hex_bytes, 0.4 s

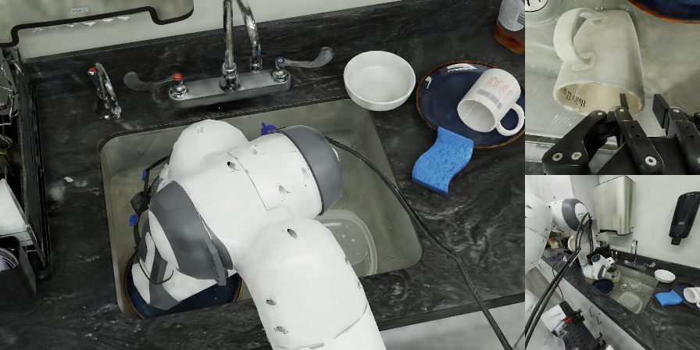R -192 1206 828, -30 74 61, -86 7 -50, 34. Camera 1165, 0 82 58, 100 0 0

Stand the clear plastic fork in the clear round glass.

7076EF6B578195AA069C5
